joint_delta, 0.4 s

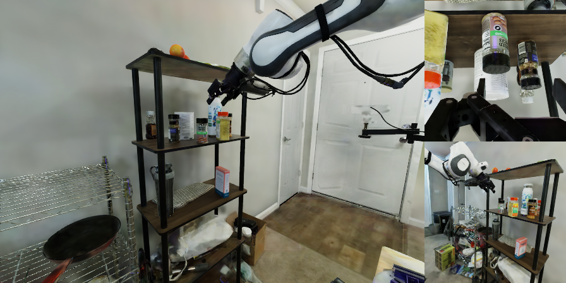R joints 2 -17 3 -125 -1 160 7, 644 67 180, 75 5 -66, -4 100 4, 77. Camera 126 541 149, 74 -65 -17, -66 -75 1

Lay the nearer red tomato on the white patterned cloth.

R514504517650495403491499
